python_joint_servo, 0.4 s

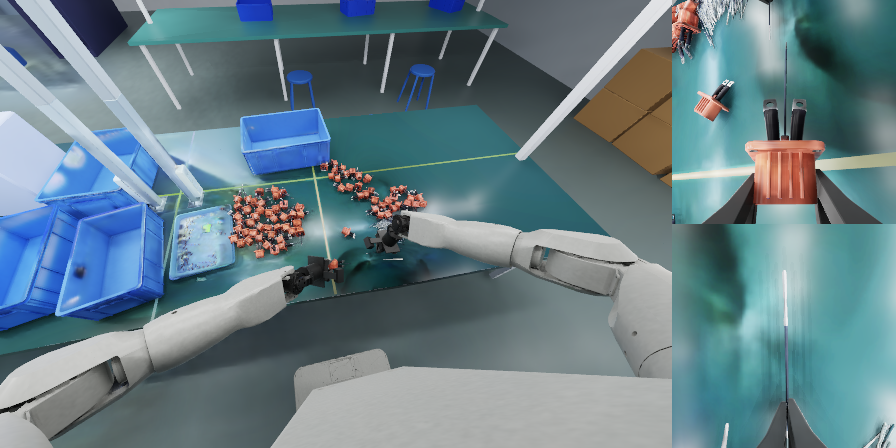R joints -46 -48 84 77 -6 -18 48, 527 -232 16, 0 26 -97, 100 4 1, 1. L joints 41 44 -88 -100 -5 16 10, 472 -5 97, 40 -62 -67, -79 14 -60, 32. Torso joints -182. Base. Head -12 57. Camera 170 45 852, 53 -12 -84, -20 -98 2
right.servo_j([-0.797, -0.830, 1.466, 1.350, -0.099, -0.318, 0.830])
right.gripper.move(0.001)
left.servo_j([0.712, 0.774, -1.541, -1.739, -0.080, 0.282, 0.180])
left.gripper.move(0.032)
torso.move(-0.182)
base.move(0.000, 0.000, 0.000)
head.move(-0.205, 1.001)

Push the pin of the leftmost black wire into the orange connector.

right.servo_j([-0.796, -0.827, 1.471, 1.347, -0.084, -0.354, 0.836])
right.gripper.move(0.000)
left.gripper.move(0.000)
